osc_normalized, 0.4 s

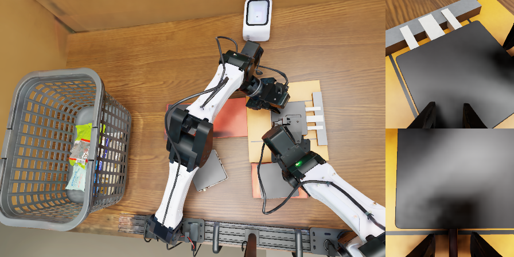R 280 -99 30, 45 0 -89, 2 -100 1, 30. L 385 -77 48, -36 -67 -65, -88 47 -1, 21. Camera 145 -11 858, 21 24 -95, 4 -97 -24

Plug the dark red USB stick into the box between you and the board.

[-0.006, 0.009, -0.009, -0.008, 0.000, 0.012, 0.44, 0.007, 0.002, -0.005, 0.008, 0.002, 0.000, 0.60]
